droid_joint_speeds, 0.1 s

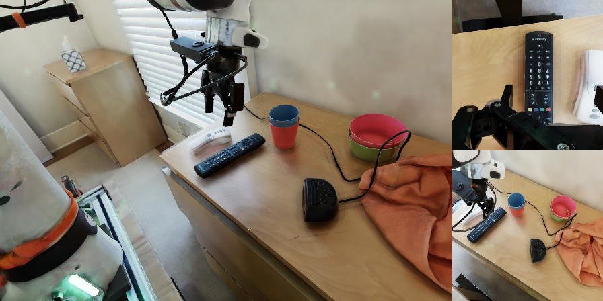R joints 14 1 -5 -140 5 123 8, 385 73 134, -33 2 -94, 6 100 0, 88. Camera 136 -391 441, 38 70 -61, 79 -58 -18

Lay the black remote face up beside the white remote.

done
